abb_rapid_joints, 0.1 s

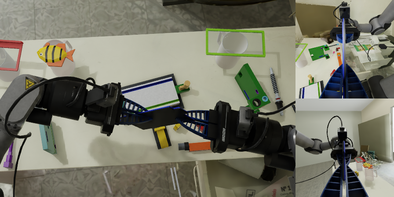R joints -8 -31 6 -98 48 -70 3, 325 -42 323, 15 96 23, 99 -12 -11, 5. L joints -33 52 -23 -95 -53 -71 -18, 333 38 300, -15 -96 -25, -99 12 11, 5. Camera 138 31 1125, 28 1 -96, 2 -100 0
T_ROB_R: MoveAbsJ [-8.2,-30.8,5.9,-98.2,48.1,-69.6,3.3], vmax, fine, tool0;
T_ROB_R: g_MoveTo 4.9;
T_ROB_L: MoveAbsJ [-32.8,51.7,-23.1,-95.4,-52.7,-70.8,-17.6], vmax, fine, tool0;
T_ROB_L: g_MoveTo 4.9;

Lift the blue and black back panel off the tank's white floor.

T_ROB_R: MoveAbsJ [-8.2,-30.6,5.9,-98.3,48.2,-69.5,3.4], vmax, fine, tool0;
T_ROB_R: g_MoveTo 0.0;
T_ROB_L: MoveAbsJ [-32.3,52.0,-23.0,-96.3,-52.8,-69.9,-17.5], vmax, fine, tool0;
T_ROB_L: g_MoveTo 29.3;
